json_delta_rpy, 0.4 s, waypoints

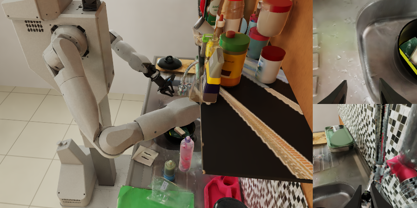R 688 -66 310, 41 86 -31, 91 -42 5, 12. L 475 186 87, 70 -17 -69, -22 -98 1, 40. Base. Head 0 52. Camera 456 -1149 1144, -5 76 -65, 100 6 0

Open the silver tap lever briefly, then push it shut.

{"right": {"position": {"x": -5.7, "y": 7.9, "z": -2.4}, "rotation": {"roll": -7.6, "pitch": -10.7, "yaw": 6.0}, "grip": 0.08}, "left": {"position": {"x": -0.1, "y": -0.1, "z": 0.0}, "grip": 0.46}, "base": {"forward": 0.0, "left": 0.0, "turn_left": -0.3}}
